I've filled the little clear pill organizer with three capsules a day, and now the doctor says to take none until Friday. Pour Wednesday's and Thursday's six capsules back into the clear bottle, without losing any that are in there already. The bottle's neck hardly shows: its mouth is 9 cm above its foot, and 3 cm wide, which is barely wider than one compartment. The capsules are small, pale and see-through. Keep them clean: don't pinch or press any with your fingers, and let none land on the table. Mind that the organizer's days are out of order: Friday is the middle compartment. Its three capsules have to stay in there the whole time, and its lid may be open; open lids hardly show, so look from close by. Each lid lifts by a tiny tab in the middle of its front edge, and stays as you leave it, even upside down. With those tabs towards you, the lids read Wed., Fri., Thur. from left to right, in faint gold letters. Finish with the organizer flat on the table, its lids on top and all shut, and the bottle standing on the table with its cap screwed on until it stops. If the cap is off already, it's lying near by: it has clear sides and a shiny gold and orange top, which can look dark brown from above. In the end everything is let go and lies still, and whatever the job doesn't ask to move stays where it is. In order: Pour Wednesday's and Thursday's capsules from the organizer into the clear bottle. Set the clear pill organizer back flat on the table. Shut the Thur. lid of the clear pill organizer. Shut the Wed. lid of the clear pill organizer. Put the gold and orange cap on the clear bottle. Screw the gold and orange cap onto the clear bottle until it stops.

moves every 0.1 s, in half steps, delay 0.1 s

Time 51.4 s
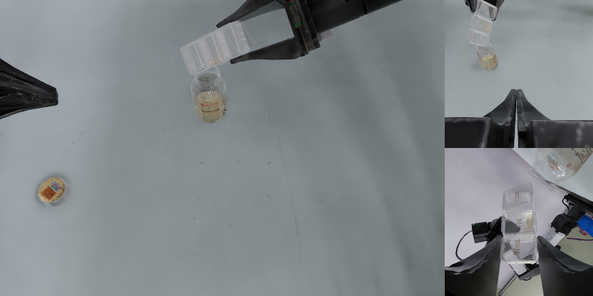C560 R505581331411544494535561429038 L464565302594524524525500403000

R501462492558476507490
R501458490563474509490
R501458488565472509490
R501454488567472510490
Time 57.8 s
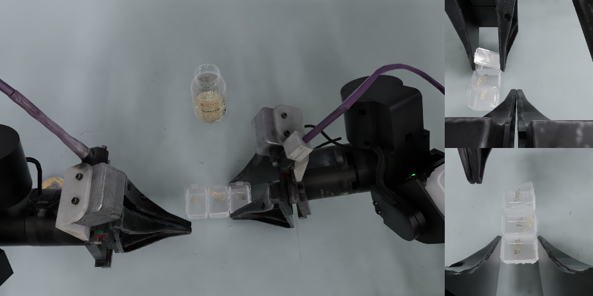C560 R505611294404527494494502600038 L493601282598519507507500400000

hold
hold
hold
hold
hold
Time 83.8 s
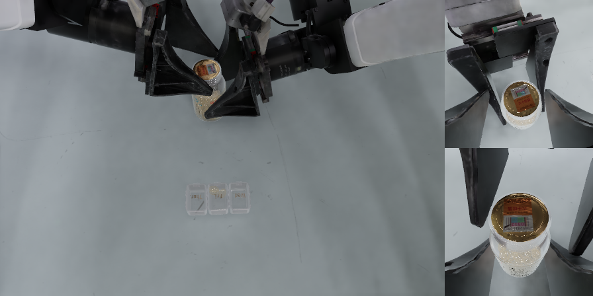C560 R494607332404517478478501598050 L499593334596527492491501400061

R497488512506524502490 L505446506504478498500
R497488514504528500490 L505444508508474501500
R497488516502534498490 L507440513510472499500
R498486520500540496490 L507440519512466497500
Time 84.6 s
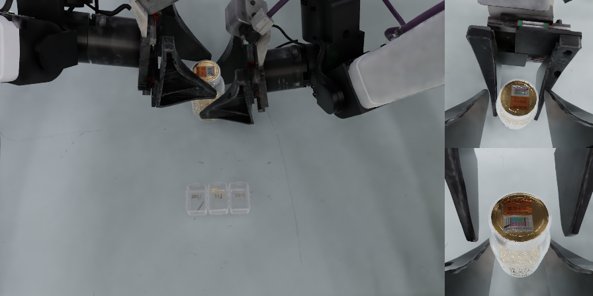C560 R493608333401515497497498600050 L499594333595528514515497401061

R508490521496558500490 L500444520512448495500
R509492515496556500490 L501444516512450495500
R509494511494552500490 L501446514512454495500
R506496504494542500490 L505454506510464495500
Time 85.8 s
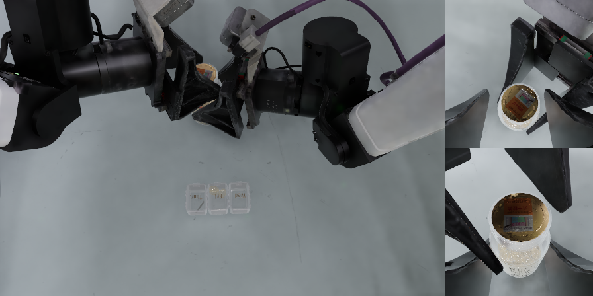C560 R493608332405516527527499596050 L499594333585529544547499412061

R509498507498512500490 L504482498504496496500
R505498506500508500490 L504480500504496496500
R503498506 L504482500504496496500
R503498506 L504482500504496498500
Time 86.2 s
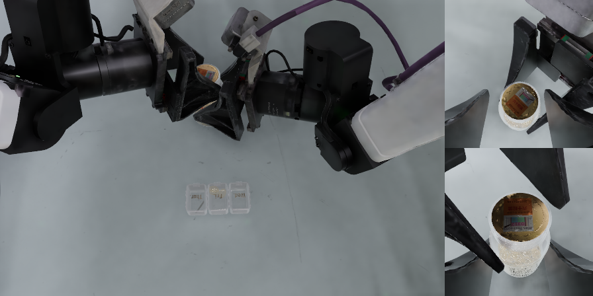C560 R494608332406517531531501595050 L499594333585528545547499412061

R503498506 L502482500
R504498504 L502482498
R502498504 L502484498
R502498504 L502484498
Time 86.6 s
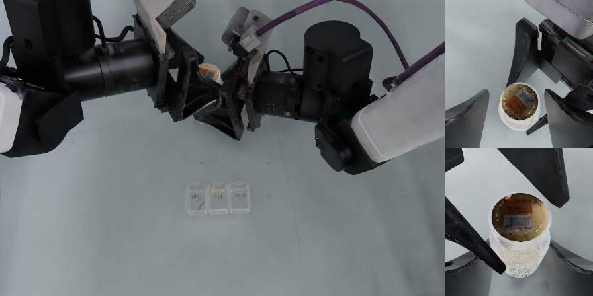C560 R494608332407517531532501595050 L499594333584528546548500412061

L500488498
L498494500
hold
L496504502
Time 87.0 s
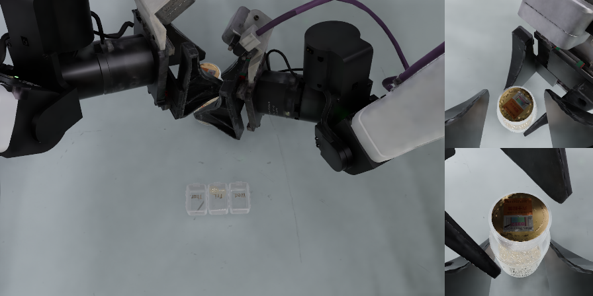C560 R494608333407517532533500594050 L500592333584527546548500412061

L498504502
L498504502
L498504500
L498504502
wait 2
L498502502500500500460
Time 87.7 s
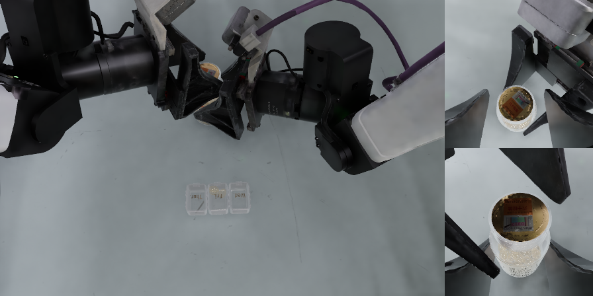C560 R494608333407517532533500594050 L500592333584527546548500412061

L500500500500500500460
L500500500500500500460
L500500500500500500463
L500500500500500500463
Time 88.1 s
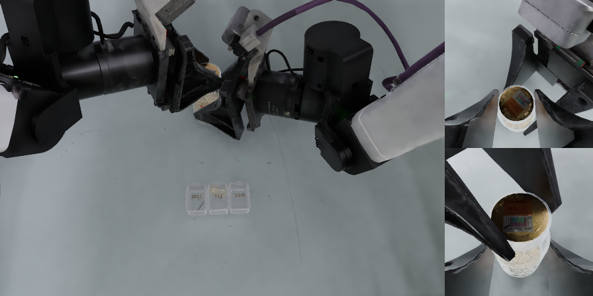C560 R494608333407517532533500595051 L500592333584527546548500412038

L500500500500500500463
R497504488498486500490 L505508488500514500490
R496508476496474498490 L508516477498528502490
R496510472496462498490 L508520471498540502490
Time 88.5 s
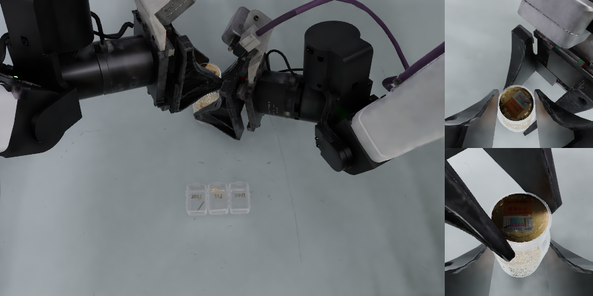C560 R494608332406517531531500595051 L500592332585527545547500412038

R498512474494456498490 L508526471496548502490
R500512480494454498490 L508530477494550502490
R501514484494454498490 L506534478494552502490
R501516486496456500490 L504536480492548503490
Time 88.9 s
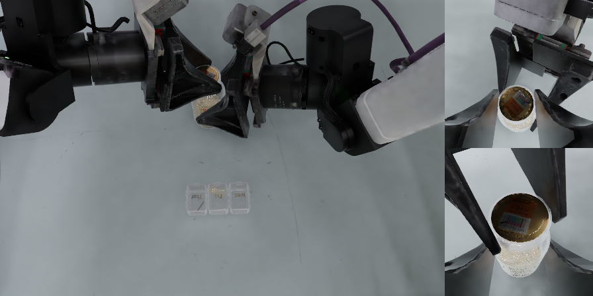C560 R494607331403518514515501599051 L500591331592526529529501404038

R499518484496456500490 L502538478490546503490
R501518482496458502490 L502538476490542503490
R502516480494460502490 L500536476490538503490
R502518478494464502490 L500536476490536503490
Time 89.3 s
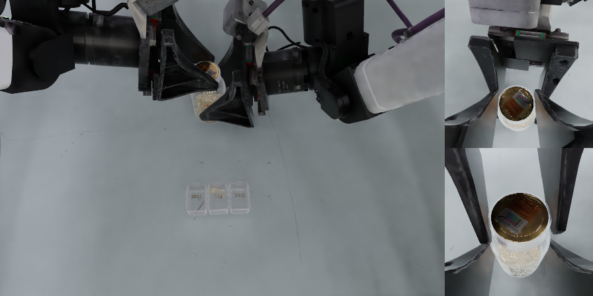C560 R494607332402519499499499600051 L500591332596526511511502401038

R504518476492466501490 L498536476490532503490
R504518478490470501490 L500536478490528503490
R504516476490472501490 L500534480490524503490
R502516478488476503490 L499534482490522501490
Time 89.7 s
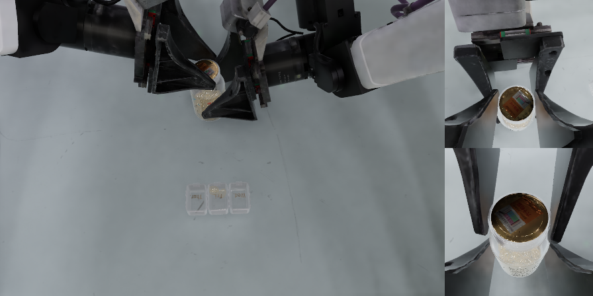C560 R494607332403520488487497599050 L500591332596527499498503400038

R504514478488478503490 L499532486490520501490
R499512482490480505490 L501532490490516501490
R497510486492482505490 L500528494492512501490
R497508484492484505490 L501528492492508501524
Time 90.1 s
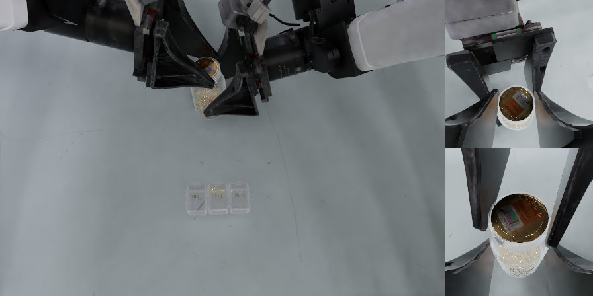C560 R494607333404520483482497598050 L500591332596527492490504401038

R498508480490486505490 L501528490490506501524
R500510478488488505490 L501528488490504501523
R500514480488490503490 L503526490490504499500
R499512482490492505490 L503522492492504499500
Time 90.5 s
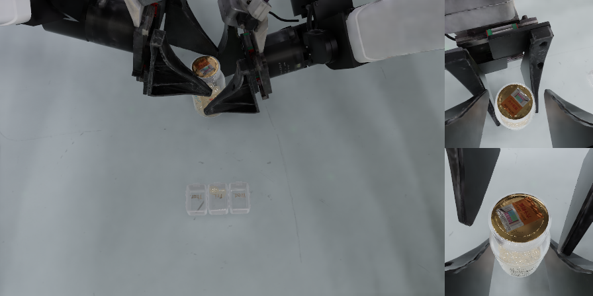C560 R494606333404520480479496598050 L499591332596527490489503401061

R499512484490492505490 L503522492492504499500
R499510486492494505490 L502520494492502499500
R496500498496498506490 L504502502496498500500
R493490509502504504490 L505484510500492498500
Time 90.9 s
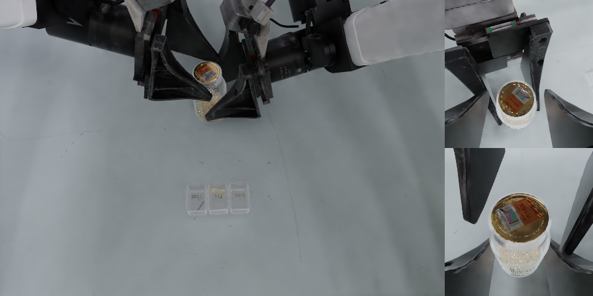C560 R494608331404518477477499597051 L499594332596527489488501401061

R493488513504510502490 L505472514500488498500
R493490513504514502490 L505466514502484498500
R491492507504518502490 L503458510504480500500
R491488509506522500490 L501446512508476501500
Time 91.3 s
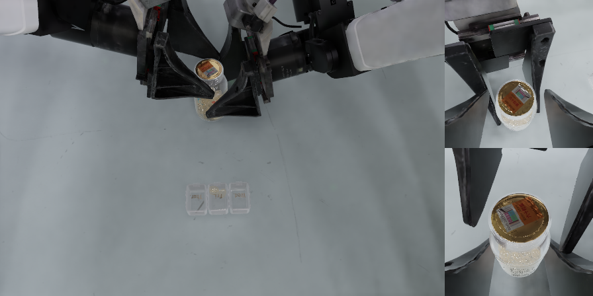C560 R494608333403516480479500598051 L500594333596525491491498400061

R493488511506528498490 L503442516512470501500
R495488514504534496490 L504442520514468499500
R495488518502540496490 L504448522514464499500
R496486522502544498490 L504452526512460499500
